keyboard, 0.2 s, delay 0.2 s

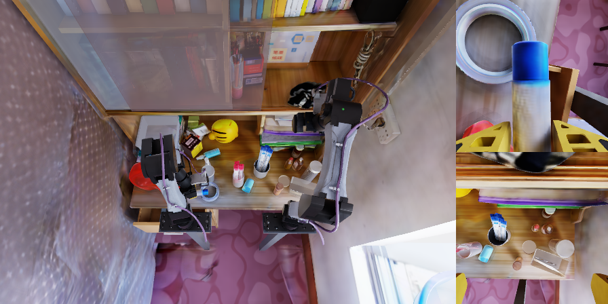R 282 688 462, 0 89 45, 100 0 0, 93. L -172 1063 347, 31 93 -22, 19 -28 -94, 27. Camera 1166, -1 89 46, 100 1 0

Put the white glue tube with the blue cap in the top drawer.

L> a15 f16 s10 i1 e1 j2 x6
